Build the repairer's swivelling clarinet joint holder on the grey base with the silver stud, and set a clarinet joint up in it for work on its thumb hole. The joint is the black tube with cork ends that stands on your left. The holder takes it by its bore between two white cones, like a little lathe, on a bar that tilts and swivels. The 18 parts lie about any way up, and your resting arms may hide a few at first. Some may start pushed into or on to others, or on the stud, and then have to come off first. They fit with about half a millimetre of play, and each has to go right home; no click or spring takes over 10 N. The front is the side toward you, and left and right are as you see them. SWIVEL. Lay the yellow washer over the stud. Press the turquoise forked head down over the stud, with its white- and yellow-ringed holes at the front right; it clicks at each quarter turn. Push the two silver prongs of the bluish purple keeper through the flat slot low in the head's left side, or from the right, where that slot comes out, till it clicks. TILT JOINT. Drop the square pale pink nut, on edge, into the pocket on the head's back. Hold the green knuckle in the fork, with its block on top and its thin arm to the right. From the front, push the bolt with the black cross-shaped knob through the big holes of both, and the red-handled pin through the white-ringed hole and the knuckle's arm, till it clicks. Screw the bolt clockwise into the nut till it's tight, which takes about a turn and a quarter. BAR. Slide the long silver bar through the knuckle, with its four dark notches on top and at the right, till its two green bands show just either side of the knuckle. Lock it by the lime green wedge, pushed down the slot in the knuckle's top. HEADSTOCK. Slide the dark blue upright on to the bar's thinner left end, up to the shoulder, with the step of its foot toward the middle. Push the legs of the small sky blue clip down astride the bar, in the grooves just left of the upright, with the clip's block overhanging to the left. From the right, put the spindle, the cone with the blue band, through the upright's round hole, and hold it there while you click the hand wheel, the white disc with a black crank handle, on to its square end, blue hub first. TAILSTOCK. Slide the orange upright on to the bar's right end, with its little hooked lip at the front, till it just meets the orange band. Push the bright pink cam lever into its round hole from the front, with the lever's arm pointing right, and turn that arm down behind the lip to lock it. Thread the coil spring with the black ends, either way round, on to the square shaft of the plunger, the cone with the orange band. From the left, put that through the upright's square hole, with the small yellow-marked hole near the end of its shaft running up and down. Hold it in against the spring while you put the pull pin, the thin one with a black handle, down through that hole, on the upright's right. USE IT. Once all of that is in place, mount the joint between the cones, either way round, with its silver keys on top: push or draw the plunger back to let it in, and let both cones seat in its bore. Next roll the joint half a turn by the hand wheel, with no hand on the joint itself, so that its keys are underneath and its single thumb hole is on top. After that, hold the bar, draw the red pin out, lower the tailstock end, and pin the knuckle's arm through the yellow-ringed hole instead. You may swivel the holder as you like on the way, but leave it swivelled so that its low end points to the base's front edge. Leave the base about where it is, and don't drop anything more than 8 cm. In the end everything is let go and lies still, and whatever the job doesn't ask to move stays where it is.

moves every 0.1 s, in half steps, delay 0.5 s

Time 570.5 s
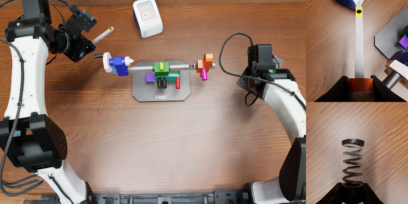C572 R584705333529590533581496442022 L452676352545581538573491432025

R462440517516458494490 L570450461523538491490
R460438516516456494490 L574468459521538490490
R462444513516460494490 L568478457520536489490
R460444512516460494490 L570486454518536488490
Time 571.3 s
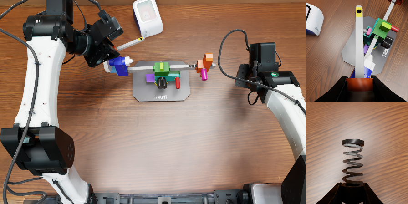C572 R577696337519586547596494473022 L473669341560576524546492411025

R461440507517460492490 L562488445519534484490
R458438505518456491490 L556486446519534484490
R453432504521452487490 L553488447519532484490
R449426504525448485490 L536480462517524485490
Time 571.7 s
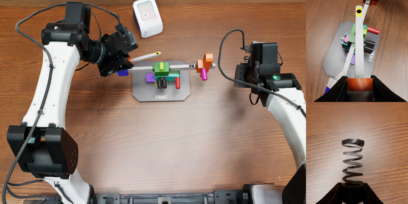C572 R574693338513584553599491490022 L483673335567573514529491405025

R447424500526446484490 L523472477516514487490
R448428498524446483490 L511466488515508489490
R449428497525446481490 L507468490513504492490
R448430494526446479490 L506470492513504492490
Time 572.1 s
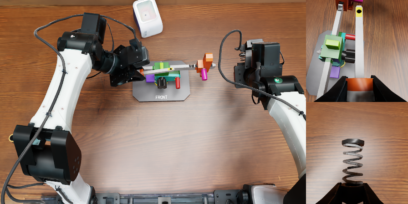C572 R570688338508581558599485507022 L492677327572570504513492401025

R448428491528446480490 L505470493512502493490
R449430489528448480490 L503474495509502494490
R449432489529448479490 L502486497505502496490
R449434487529450479490
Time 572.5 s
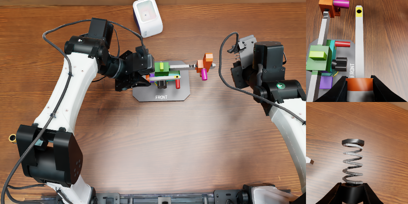C572 R565681339500575566593475528022 L496678324574567500505494400025

R449436482530450477490
R450436481531450475490
R450438481533450477490
R450440481533452477490
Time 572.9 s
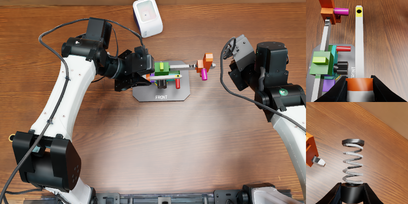C572 R561674339491568572581462546022 L496674323576565502504499400025

R451444476533452477490
R451448476534454475490
R452452474535454473490
R452458474535456473490
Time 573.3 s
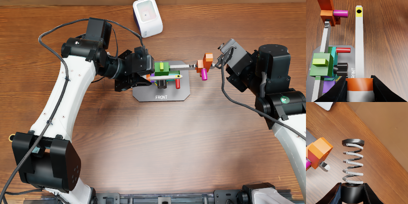C572 R556668338483561577563447556022 L496674322576565502503499400025

R453464473535456473490
R454474471537458474490
R455482470537458474490
R455498467538460473490
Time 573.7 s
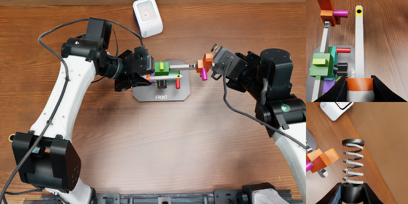C572 R551664336474553581543432559022 L496674322576565502503499400026

R456510465538460473490
R458520462535462473490
R461520461534466475490
R466510465528472480490
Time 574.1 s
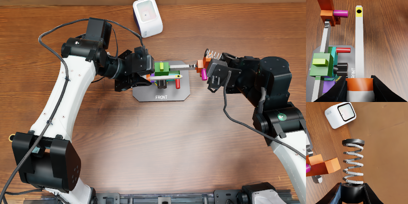C572 R547663334465544583522418553022 L496674322576565502503499400026

R464498471522478486490
R461486478518482491490
R461480483517486497490
R467482485514490497490
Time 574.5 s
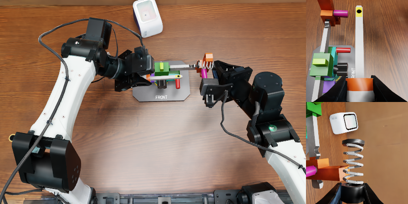C572 R543669331457536583502408540022 L496674322576565502503499400026

R472484488510494500490
R475482490507496500490
R477480494506498502490
R476480496506500502490
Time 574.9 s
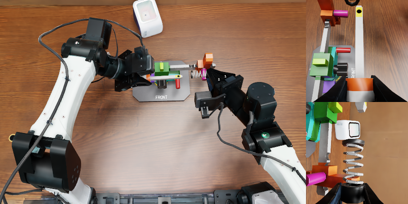C572 R538673328452533581490406532022 L496674322576565502503499400026

R482480498506500502490
R488480499505500503490
R493478500505500503490
R491478499505500503490
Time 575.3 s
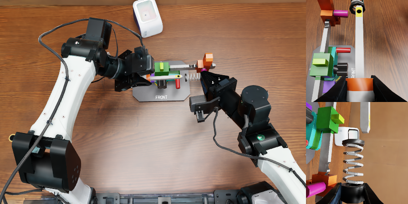C572 R534673326449531580487405529022 L496674322576565502503499400026

R491478499507500505490
R491478499507498505490
R494480498504498505490
R495486497
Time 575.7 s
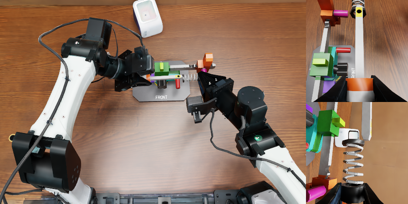C572 R533674326449532580486405529022 L496674322576565502503499400026

R495486497
R497486498
R497488498
R498490499
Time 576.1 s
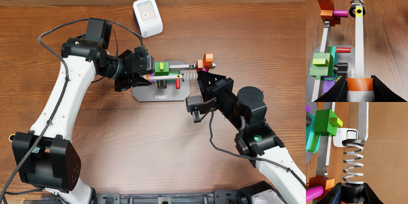C572 R533673326450530581487405527022 L496674322576565502503499400026

R497492501
R497494501
R497494501
R497494501
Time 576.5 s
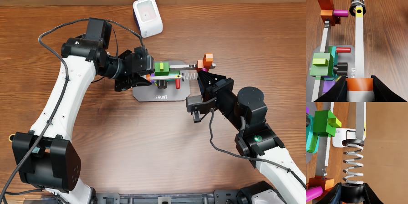C572 R533672326450530581488405527022 L496674322576565502503499400026

R497494501
R497494501
R497496501
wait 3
R507498500500504500490
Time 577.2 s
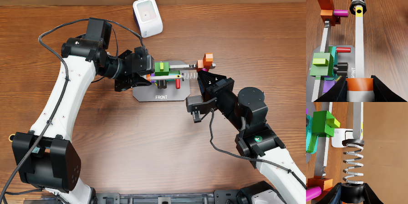C572 R532671326449529581488404527022 L496674322576565502503499400026

R512496501
R508496498
R504498498
R504500498
R504502501
R504504501
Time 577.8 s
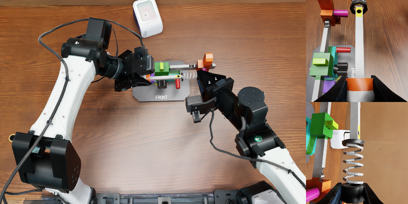C572 R532671326449528581488404526022 L496674323576565502503499400026

R502504501
R499504502
R497504501
R494504501
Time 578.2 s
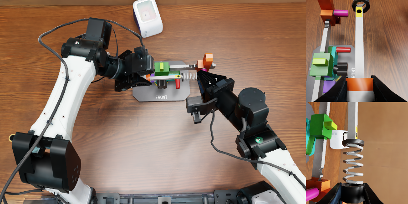C572 R532670325448528581489404526022 L496674323576565502503499400026

R492504502
R491504503
R488504504
R491504503
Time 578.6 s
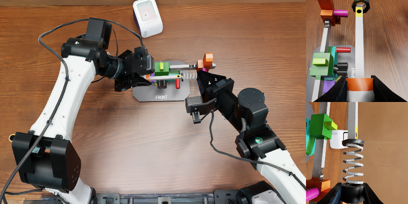C572 R532670325449528581489404526022 L496674323576565502503499400026

R491504503
R493504503
R493504503
R493504503
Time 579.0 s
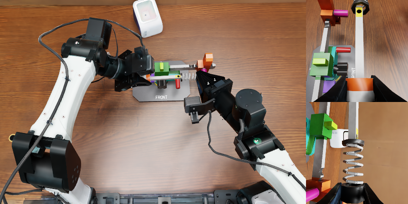C572 R531670325450528582488404526022 L496674323576565502503499400026

R493504503
R498502503
hold
hold
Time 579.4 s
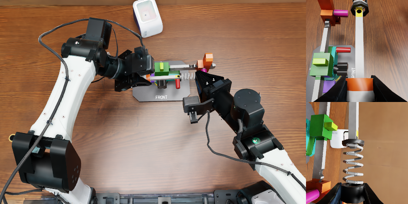C572 R531670325451529582489404526022 L496674323576565502503499400026

hold
hold
R499500502
R495498504
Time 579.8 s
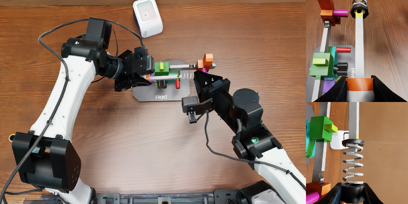C572 R530671325450529582489404526022 L496674323576565502503499400026

R493498503
R492498502
R490500500
R487502501
R487502501
R489500502
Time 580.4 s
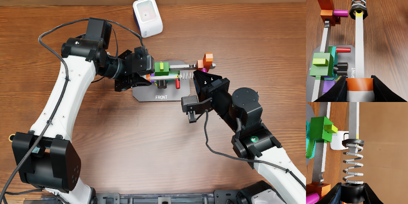C572 R529671326450529581488404527022 L496674323576565502503499400026

R489500502
R489500502
R489502502
R487502501
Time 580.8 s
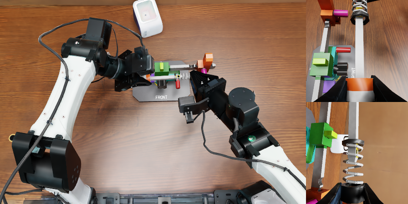C572 R526671325448529581488404526022 L496674323576565502503499400026

R489500502
R489500502
R489502502
R490500500
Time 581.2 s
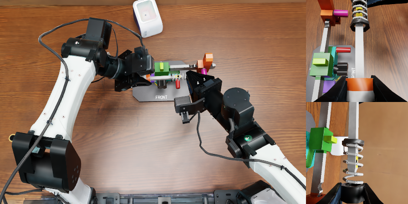C572 R524671325448529580488404527022 L496674323576565502503499400026

R490502500
R489502502
R489502502
R489500502
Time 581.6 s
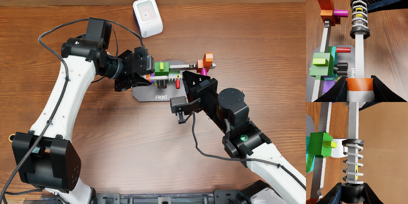C572 R521671325448529580488404526022 L496674323576565502503499400026

R487500501
R489502502
R489502502
R489502502
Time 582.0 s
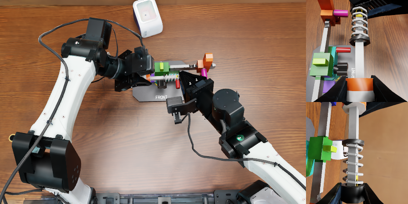C572 R519671325448529581488404526022 L496674322576565502503499400026

R490500500
R490500500
R489502502
R489500502
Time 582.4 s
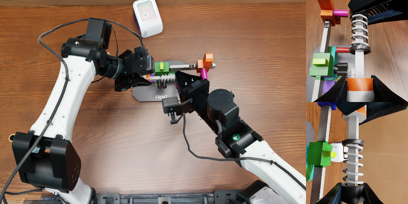C572 R516672325448529580488404526022 L496674322576565502503499400026

R487502501
R487502501
R490500500
R490500500
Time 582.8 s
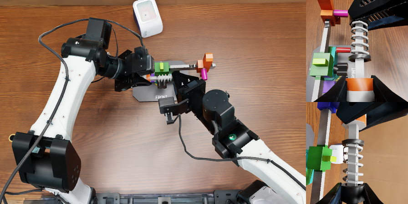C572 R514672325448529581488404526022 L496674322576565502503499400026

R487502501
R487500501
R493500500
hold
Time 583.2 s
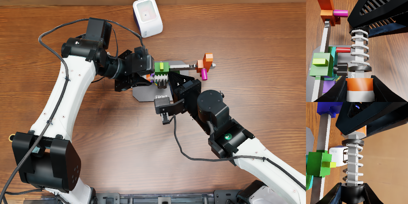C572 R511672325448529580488404526022 L496674323576565502503499400026

hold
R496498499
R496498499
R496498499
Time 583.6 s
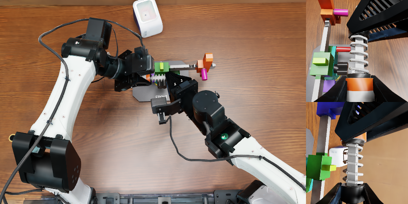C572 R510672325449529581488404527022 L496675323576565502504499400026

hold
hold
hold
hold
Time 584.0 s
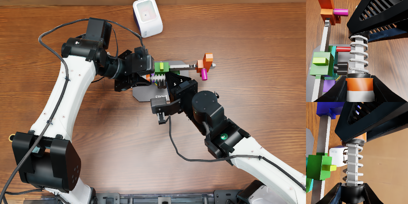C572 R509672325450529581488404527022 L496675323576565502504499400026

R500500500500500500522
R502500501500500500522
R502502501500500500518
R509506501
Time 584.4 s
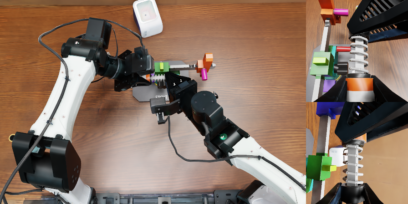C572 R509673325450529582488404527022 L496675323576565502504499400026

R509510501
R509510501
R509510501
R509510501
R507510500
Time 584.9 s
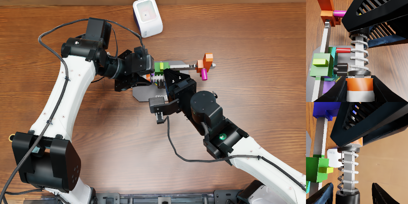C572 R508671325450528582489404526043 L496674323576564502503499400026

R506510499
R504510498
R504510498
R504510498
R504508498
R504508498
R504508498
R504508498
R503504499
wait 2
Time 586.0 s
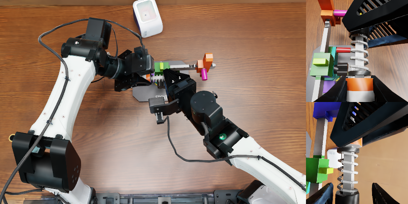C572 R508671325449528582489404526043 L496674323576565502503499400026

hold
R506496492
R511492483
R518484471
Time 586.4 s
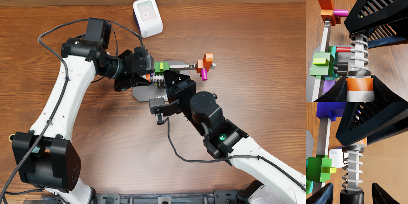C572 R508672325449529581488404526043 L496674323576565502503499400026

R520474463
R525474459
R529476462502502501500
R546482483498510496500
R563486507494518491500
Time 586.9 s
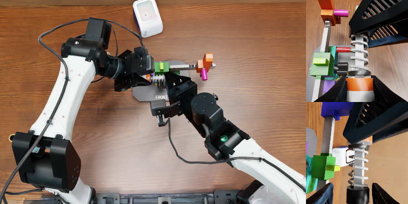C572 R510673323450531581487405528043 L496674323576565502503499400026

R552488516496516495500
R557476534499518494500 L504502508
R561468542497520493500 L509504516
R567466548496522492500 L512506525
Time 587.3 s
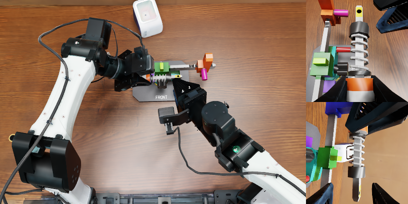C572 R515671317450532581486405529043 L496674323576565502503499400026

R565470547496520492500 L517504538
R566484545493518493500 L525500549
R567494541491518492500 L530500552
R542486531496510495500 L522498539
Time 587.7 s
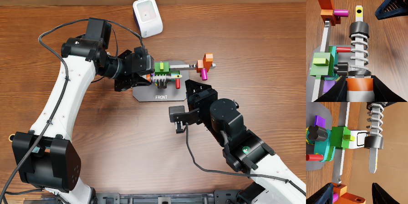C572 R526675318461542582483409538043 L496675323576565502503499400026

R542488527495510497500 L523502540
R552492526492512497500 L529506549503498502490
R567498529491516496500 L537512559
R544490525495510497500 L528510544
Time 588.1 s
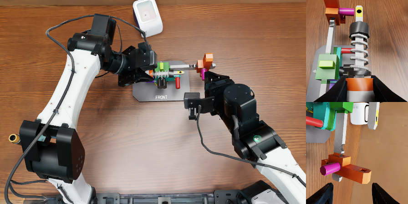C572 R540675325477550583483413547043 L499677328576565501503498400026

R543492522494508498500 L524506536
R552496519491510499500 L523500533
R569504520489516498500 L530500535
R545496519496510499500 L524500526
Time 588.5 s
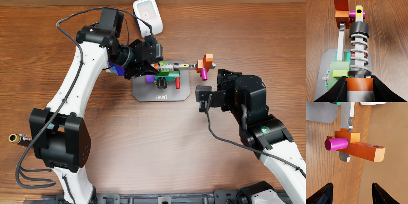C572 R551678327487557581485418555043 L503680334576565501503499400026

R546496514496510499500 L519498518
R555500508493510500500 L518490512
R569506509488514499500 L521488512
R547498513493508500500 L519488511
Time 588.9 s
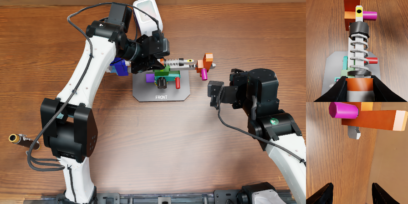C572 R562682329496564577489424563043 L507682340575566501503499400026

R546496510494510501500 L512490511
R554500503492512502500 L507492512
R570506497488516504500 L504492512
R550500505493510503500 L504492512
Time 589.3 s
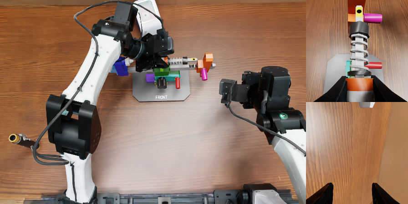C572 R573686328503570571494429570043 L510683341575566501503498400025

R548498504495510504500 L504492512
R554502496492510504500 L503494507
R568508489489516505500 L502498504
R547500498493510503500
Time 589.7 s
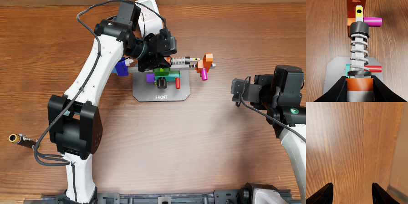C572 R583690326510576564502435576043 L511683341575566501503498400026

R545500494494510505500
R552502487493512507500
R568506479490516508500
R547500491494510505500
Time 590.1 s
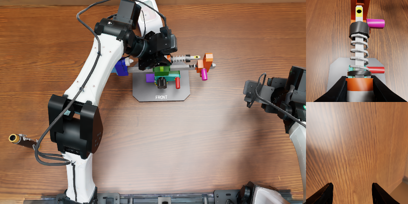C572 R593694322514581557511442581043 L512682342575566502504499400025

R544500489495510507500
R550502481493512510500
R563508468490518510500
R545502484495510507500
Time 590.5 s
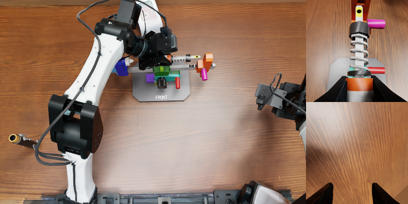C572 R603697317517586548521449584043 L512682342575566502504499400026

R540500481496510509500
R544502472497512512500
R555506462494518513500
R554508457494518515500
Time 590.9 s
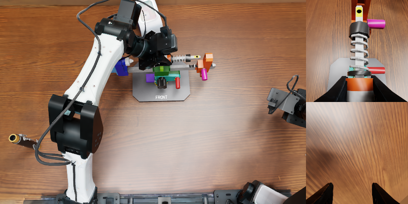C572 R611700311517590539533457584043 L512682342575566503504499400026

R550508455494520515500
R548506458497518515500
R543506454499518516500
R542506449499520519500
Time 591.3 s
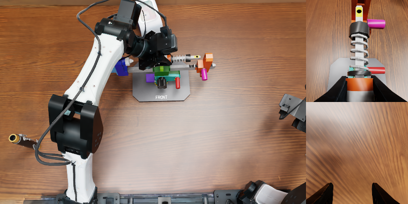C572 R619703303515594532544465583043 L512682342575566503504499400026

R536504454499518516500
R534504453500518517500
R533504448502520518500
R530502455503518517500
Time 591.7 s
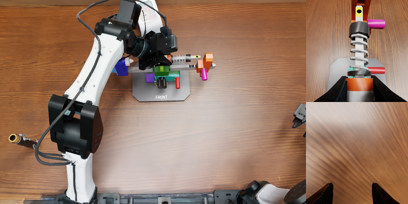C572 R627706292510597524559475577043 L512682342575566503504499400026

R525500459504518515500
R521498466505516513500
R520500468507516512500
R520498475508512510500
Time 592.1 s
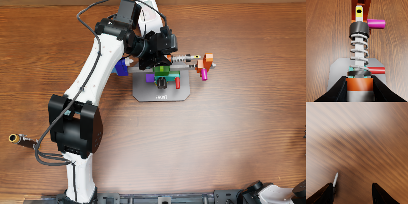C572 R631709280501598519572486568043 L512682342575566503504499400026

R516496487505506506500
R517496492507504505500
R513496495507504505500
R515496493507506505500
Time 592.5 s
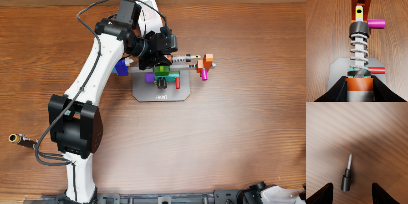C572 R633710270494598518581494558043 L512682342575566503504499400026

R515496493505504503500
R515494493505504503500
R515496493505504503500
R515496496505504503500
